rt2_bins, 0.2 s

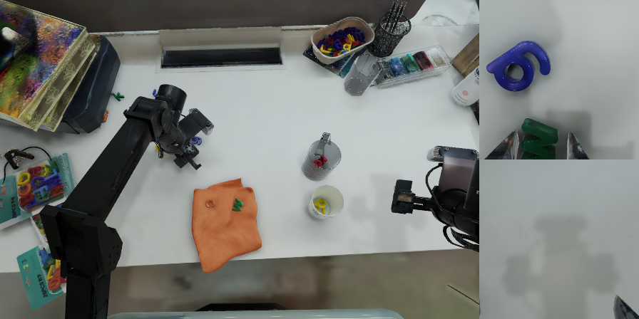R 298 -360 168, 49 -9 -87, -19 -98 0, 88. L 479 136 13, 9 -11 -99, -79 -62 0, 34. Camera 158 11 755, 37 -3 -93, -6 -100 0

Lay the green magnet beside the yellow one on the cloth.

0 128 128 128 128 128 128 1 128 128 128 128 129 128 210
